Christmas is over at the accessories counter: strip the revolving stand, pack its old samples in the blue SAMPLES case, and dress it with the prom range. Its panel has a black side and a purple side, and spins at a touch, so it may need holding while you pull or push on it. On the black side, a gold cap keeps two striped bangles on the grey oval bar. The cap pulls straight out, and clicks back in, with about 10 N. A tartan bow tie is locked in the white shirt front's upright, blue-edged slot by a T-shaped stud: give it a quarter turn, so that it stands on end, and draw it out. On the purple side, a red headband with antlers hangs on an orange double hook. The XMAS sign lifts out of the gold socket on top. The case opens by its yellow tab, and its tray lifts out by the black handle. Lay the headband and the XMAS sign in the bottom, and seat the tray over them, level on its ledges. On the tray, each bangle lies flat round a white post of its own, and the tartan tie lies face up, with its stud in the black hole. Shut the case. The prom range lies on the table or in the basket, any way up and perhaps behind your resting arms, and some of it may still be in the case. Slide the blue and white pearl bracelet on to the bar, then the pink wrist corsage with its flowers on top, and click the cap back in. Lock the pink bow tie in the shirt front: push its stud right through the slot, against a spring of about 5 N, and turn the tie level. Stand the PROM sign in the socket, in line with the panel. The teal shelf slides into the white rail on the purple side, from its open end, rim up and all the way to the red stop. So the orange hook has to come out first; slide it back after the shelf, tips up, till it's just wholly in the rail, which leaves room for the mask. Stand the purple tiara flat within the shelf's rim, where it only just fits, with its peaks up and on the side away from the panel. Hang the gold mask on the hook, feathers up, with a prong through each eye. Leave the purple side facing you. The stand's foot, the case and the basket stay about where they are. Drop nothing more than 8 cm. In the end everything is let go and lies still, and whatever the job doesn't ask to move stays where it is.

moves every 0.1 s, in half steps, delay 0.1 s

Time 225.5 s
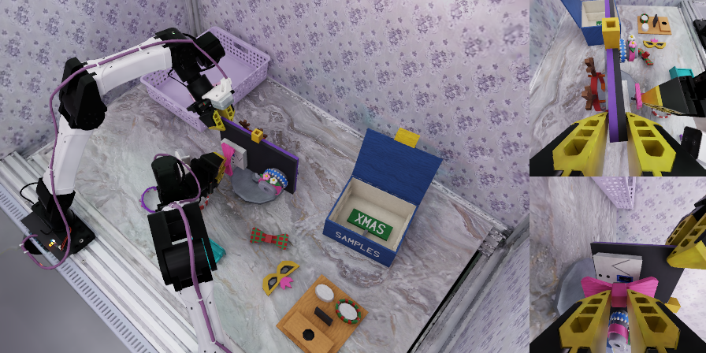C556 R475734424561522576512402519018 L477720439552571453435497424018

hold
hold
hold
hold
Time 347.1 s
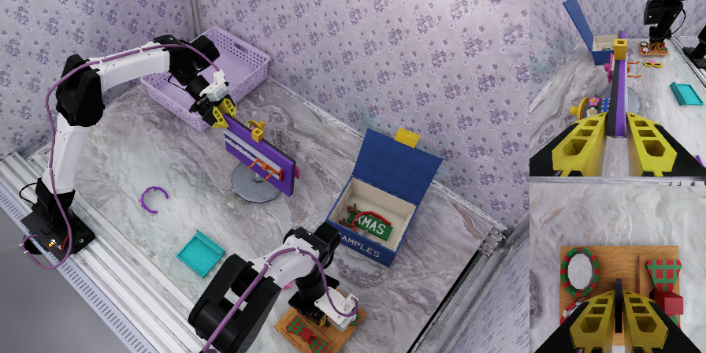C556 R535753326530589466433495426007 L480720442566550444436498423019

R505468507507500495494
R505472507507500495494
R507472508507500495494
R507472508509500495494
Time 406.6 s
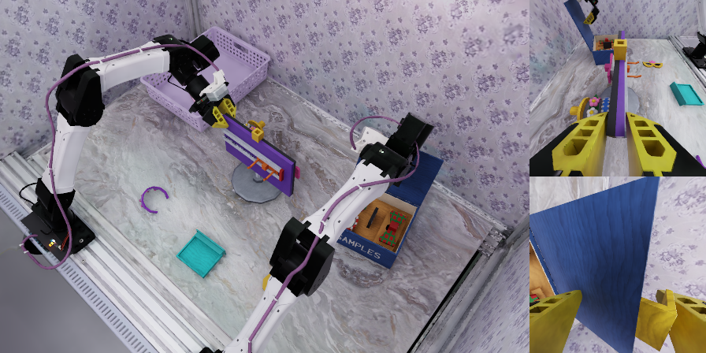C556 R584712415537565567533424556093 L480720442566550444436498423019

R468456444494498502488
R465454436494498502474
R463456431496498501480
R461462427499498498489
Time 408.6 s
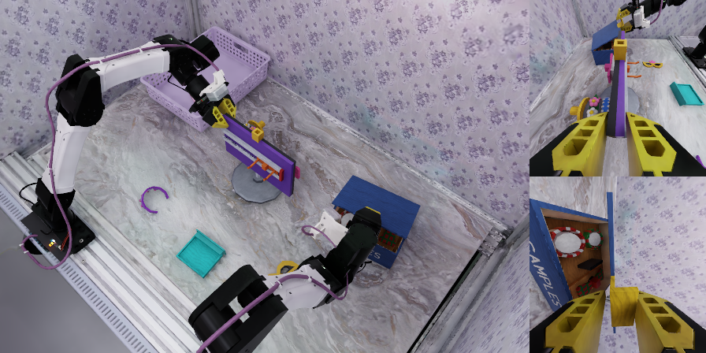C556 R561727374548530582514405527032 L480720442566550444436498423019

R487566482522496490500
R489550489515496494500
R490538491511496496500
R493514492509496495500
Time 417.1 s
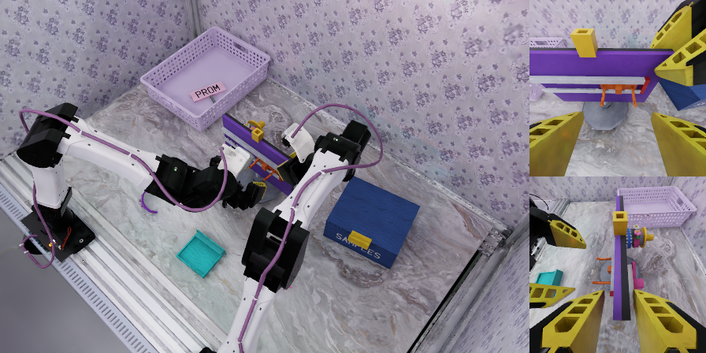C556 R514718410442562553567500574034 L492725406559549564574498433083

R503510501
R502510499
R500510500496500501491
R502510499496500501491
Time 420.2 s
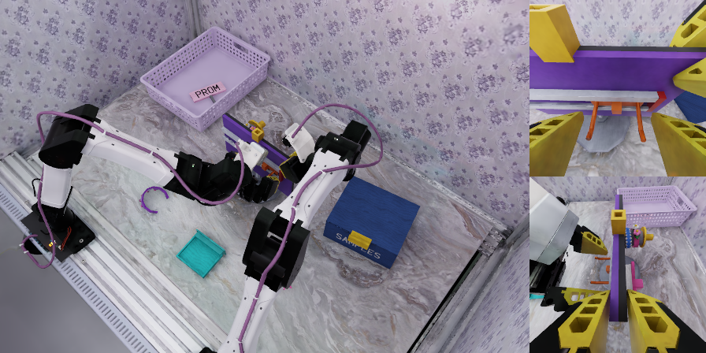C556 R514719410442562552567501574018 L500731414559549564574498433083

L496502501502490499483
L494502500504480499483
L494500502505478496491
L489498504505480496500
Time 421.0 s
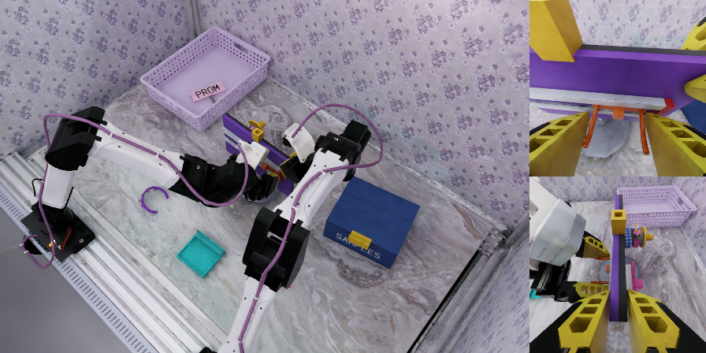C556 R514719410442562552567501574018 L500733416555547569578498438066

L447476540503492497500
L451458540503494490500
L452456537503498490500
L453464533502500493500
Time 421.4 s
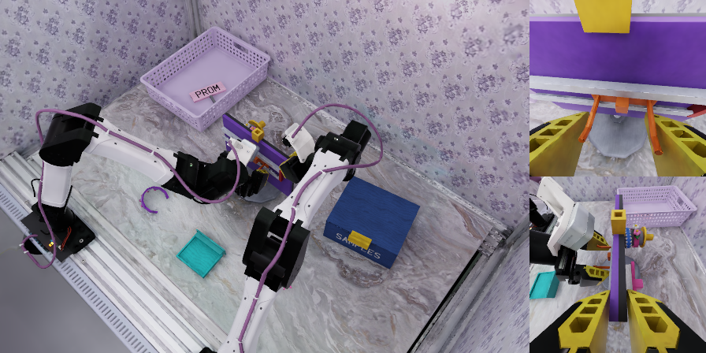C556 R514719410442562552567501574018 L492735423552548571581500441066

L456470530502502493500
L457474527502502493500
L457474527500502496500
L459474526500502494500
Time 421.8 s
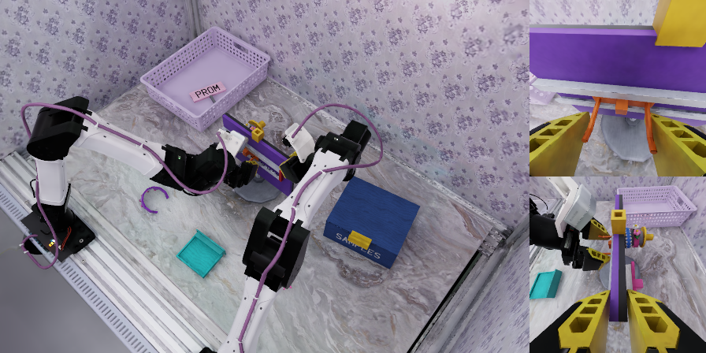C556 R514719410442562552567501574018 L487735428552547571581501441066

L459474526500502494500
L455476528502502493500
L457476527502502495500
L456476525502504495500
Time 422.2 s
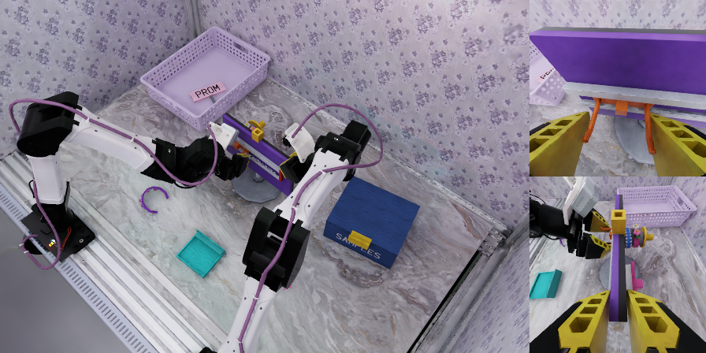C556 R514719410442562552567501574018 L481734433551548572581500442066

L458476525500504494500
L458478525500504494500
L458478525500502494500
L460480524
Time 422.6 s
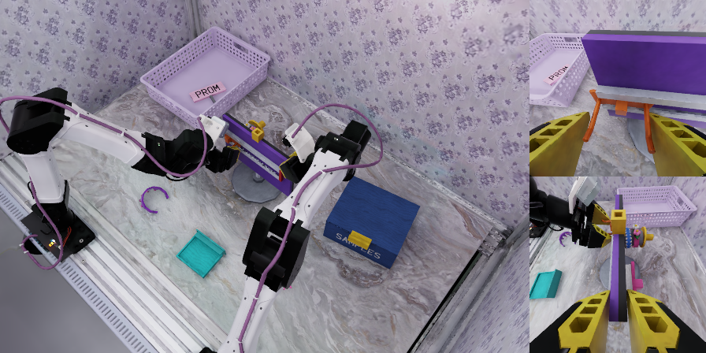C556 R514719410442562552567501574018 L475734438551548572581500442066

L460482519
L462482519502502495500
L480480503502506495500
L499476492502512493500
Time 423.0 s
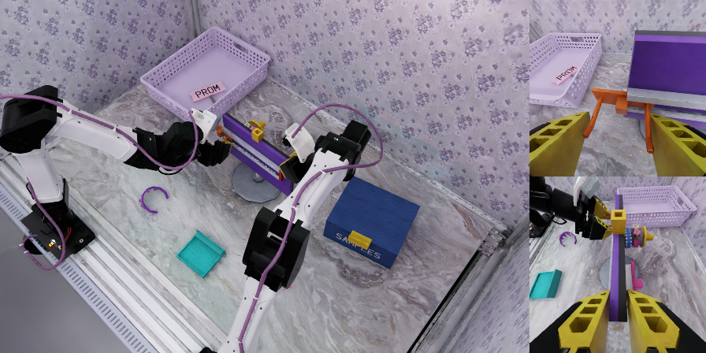C556 R514719410442562552567501574018 L470734443551548572582501442066

L503478486502518493500
L498480488502522493500
L489482494500520496500
L486482497500516496500
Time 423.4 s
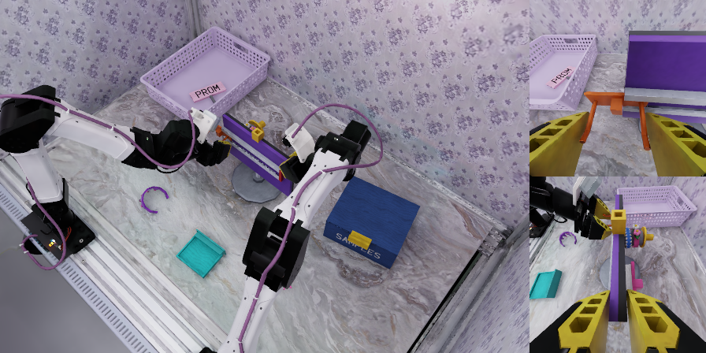C556 R514719410442562552567501574018 L470734443555548568577501437066

L492480495502512493500
L493482492502508493500
L494482490502506493500
L493480492502504493500
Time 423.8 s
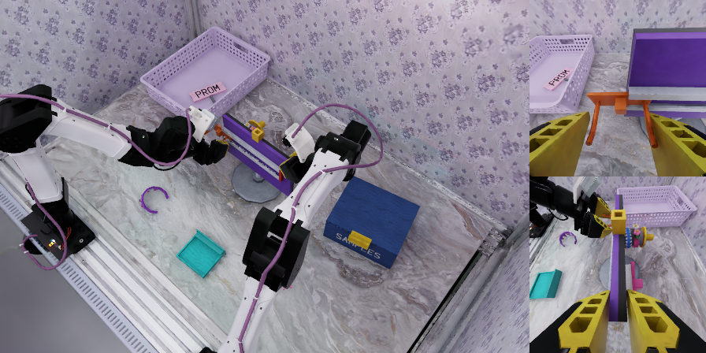C556 R514719410442562552567501574018 L470734443558548565574501433066

L493480492500502494500
L491480493500502494500
L493482494
L496492495
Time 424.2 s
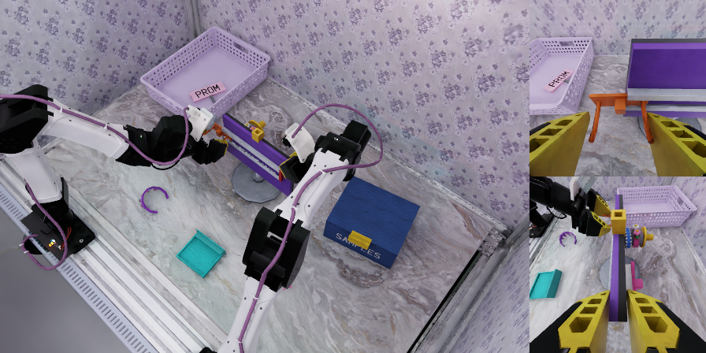C556 R514719410442562552567501574018 L469731443560546565574499432066

hold
L499504498
hold
hold
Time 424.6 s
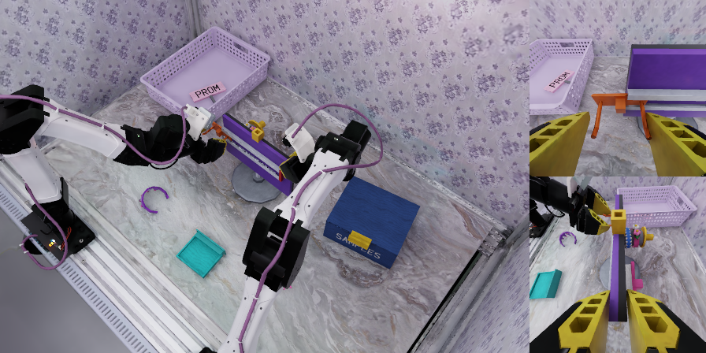C556 R514719410442562552567501574018 L469731442561546565573499432066

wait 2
L500502500500500500495
L500502500500500500495
L500502500500500500490
L500500500500500500490
L500500500500500500490
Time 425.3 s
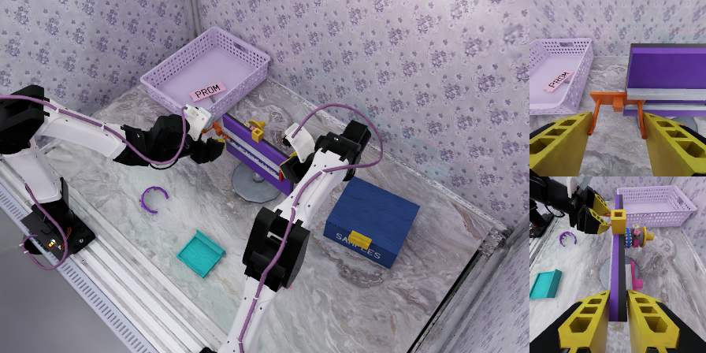C556 R514719410442562552567501574018 L469731442561546564573499432059

L500500500501500502495
L500500500501500502495
L500500500500500500495
L500502500500498500505
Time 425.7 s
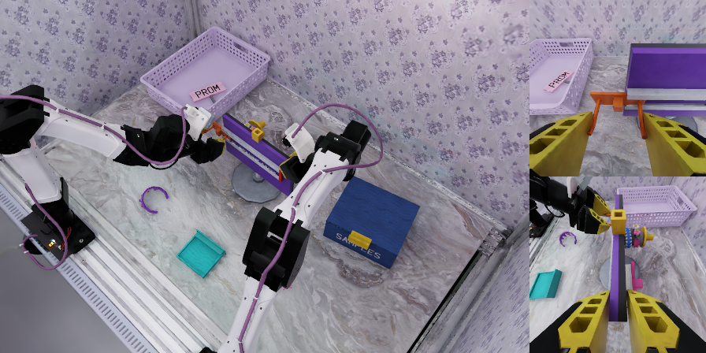C556 R514719410442562552567501574018 L469731442561546564573499432058

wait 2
L496504500502496506500
L493506498502494512500
L496502500503494514500
L501498497502494512500
L503498497502496510500
L504498499501496508500
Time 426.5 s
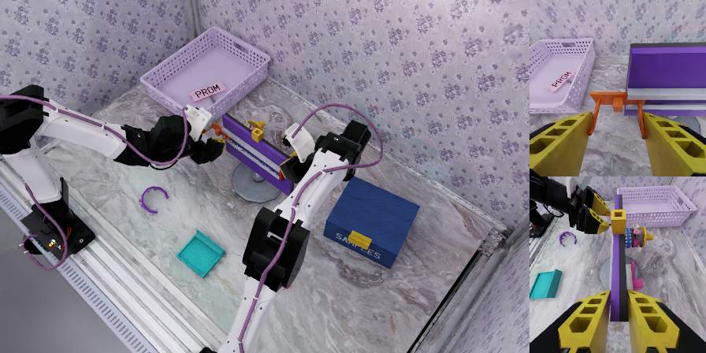C556 R514719410442562552567501574018 L468731442558547566574501433058

L504498499503496507500
L500500500500500500500
hold
hold
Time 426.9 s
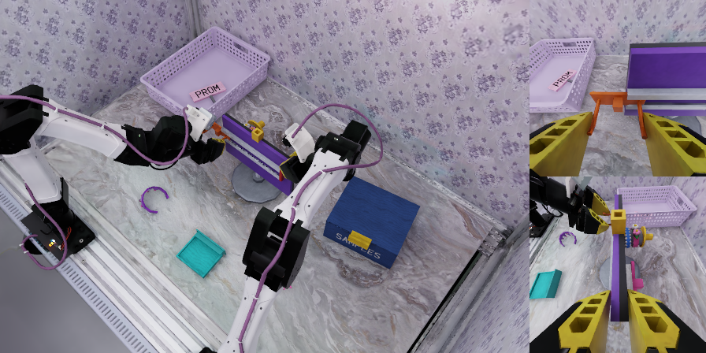C556 R514719411442562552567501574018 L468731442558548566575502433058

hold
L500502496501498502500
L500504494500496506500
L502502493500496506500
L505498492500496506500
L506498493
L507498495
L509498495
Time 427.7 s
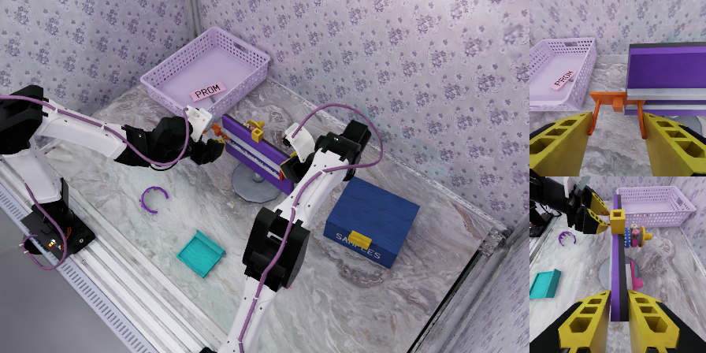C556 R514719411442562553567500574018 L468731441557548567575502434058

L510498494501502504500
L506498498
L501500504
L497500508
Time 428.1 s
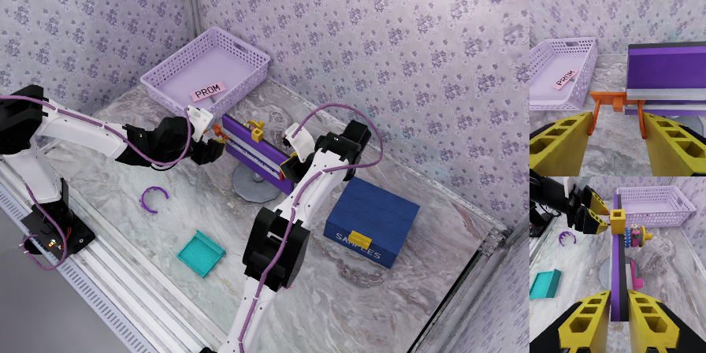C556 R514719411442562552567500574018 L468731441555549567576504435058

L498500507
L495500508
L489500511
L487500511
L484500515
L479500517
L475500518
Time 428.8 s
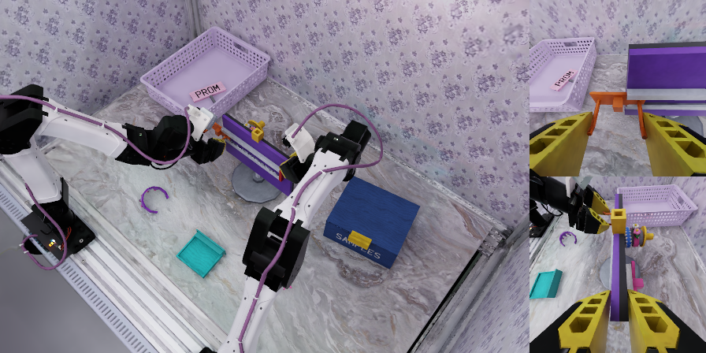C556 R514719410442562552567501574018 L468731442557549566575503434058

L469500520
L466500524
L465498526
L461498528503492503500
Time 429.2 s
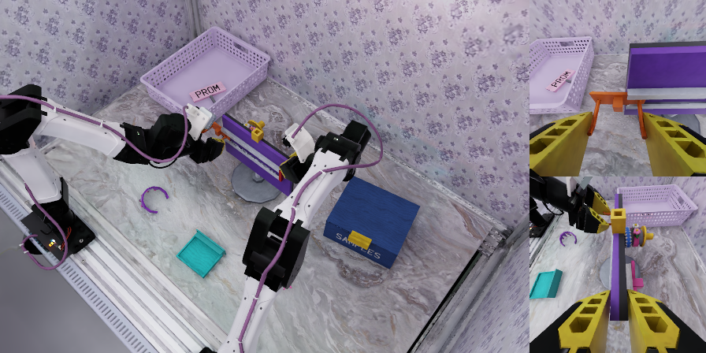C556 R514719410442562552567501574018 L468731442559549564573501431058

L458498531503490503500
L500500500500500500500
hold
hold
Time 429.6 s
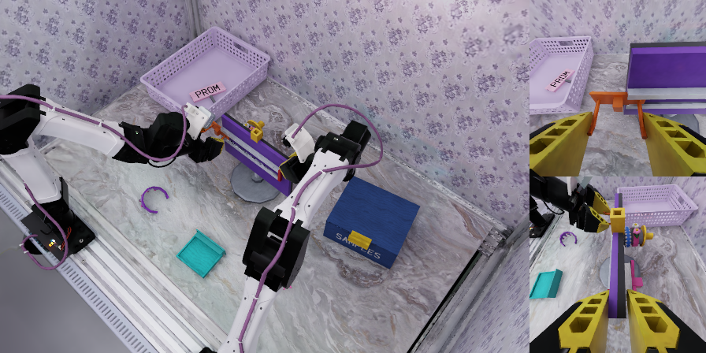C556 R514719410441562552567501574018 L468731442560549563572501431058

L496498506
L495502504500494504500
L492504501500490506500
L496502500500490506500
L502498499500492506500
L504498500501494504500
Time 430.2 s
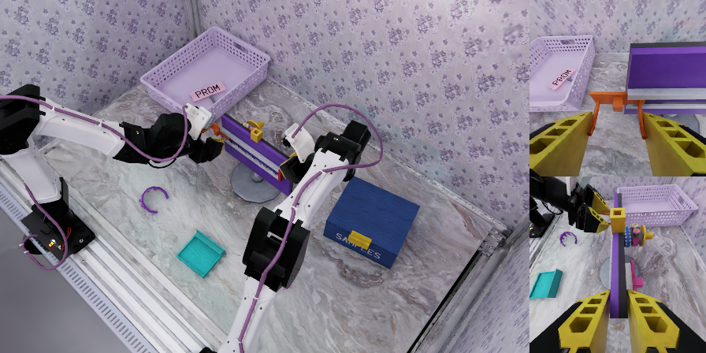C556 R514719410441562552567501574018 L467731442558550564574502433058

hold
hold
L504500500
L506498500500500500500
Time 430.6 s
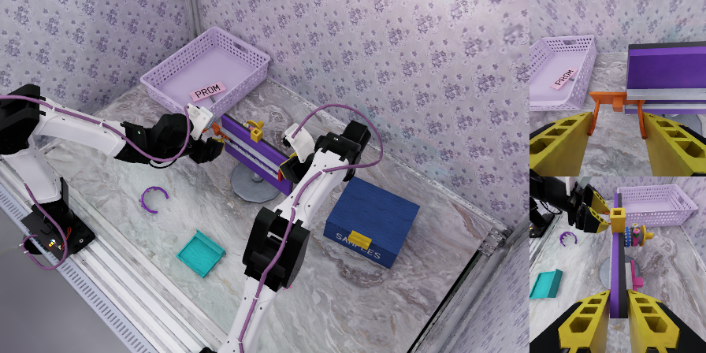C556 R514719410441562552567501574018 L467731442556551565575503434058

L501498504
L495500508
L490500512
L492500512
L488500513
L483500517
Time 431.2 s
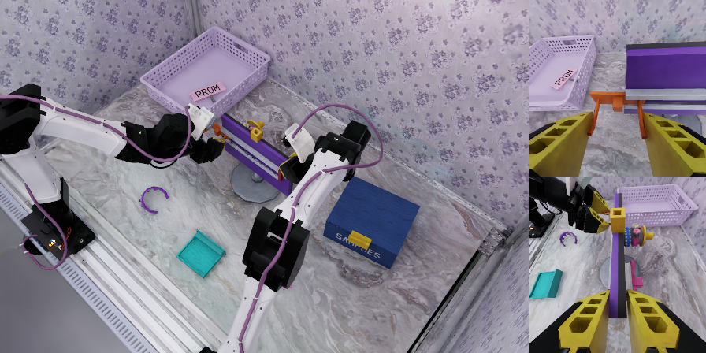C556 R514719410441562552567501574018 L468731442556551566575504434058

L482500515
L479500517
L500500500
L500500500
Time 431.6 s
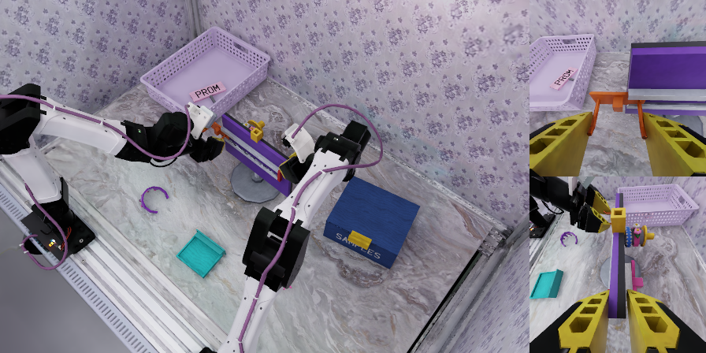C556 R514719410441562552567502574018 L468731443556551565575503433058

hold
L498500505
L501500502
L504498499500500500500
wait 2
L504498499
L504498499
L501498502
L495500508
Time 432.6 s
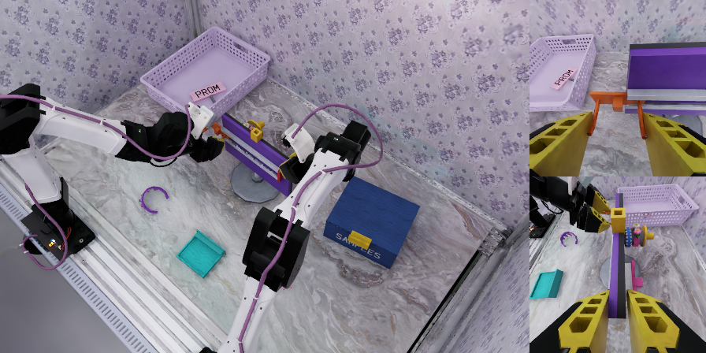C556 R514719410441562552567502574018 L468731442556552565574503433058

L491500510
L488500513
L484500515
L484500515
L479500519
L476500522
L474500521
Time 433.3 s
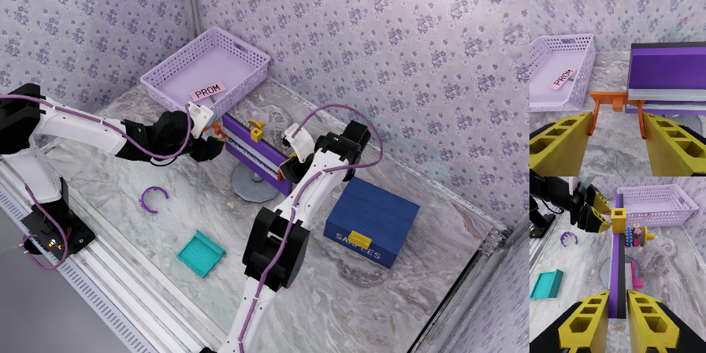C556 R514719410441562552567502574018 L468731443556552564574503433058

L470500522
L468498523
L469498520
L471500520
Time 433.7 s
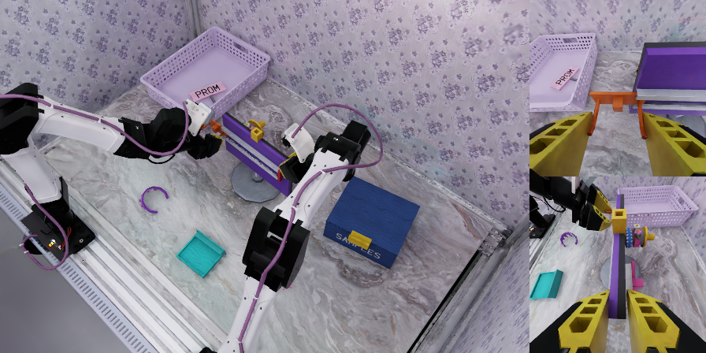C556 R514719410441562552567502574018 L466731445556553564574502433058

L471498520
L473498519
L476498516
L481496512
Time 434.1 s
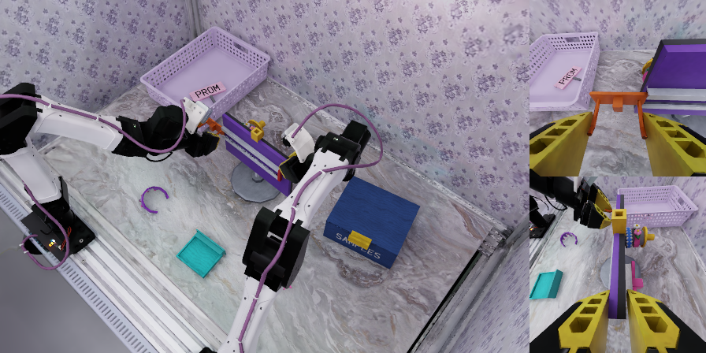C556 R514719410441562552567501574018 L464732447555553564575503434058

L486494503
R499502496 L487494501
R498502494 L487494501
R496502495 L487494501
